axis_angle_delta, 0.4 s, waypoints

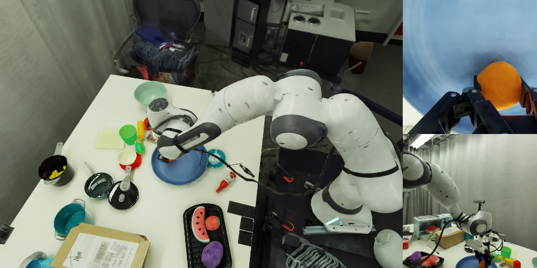R 687 -55 24, 1 0 -100, 3 100 0, 44. Camera 403 452 975, 15 -57 -81, -97 -25 0

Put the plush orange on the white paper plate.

position: -0.3 0.1 7.2; rotation: 0.13 0.98 0.14 0.4; gripper: 0.4
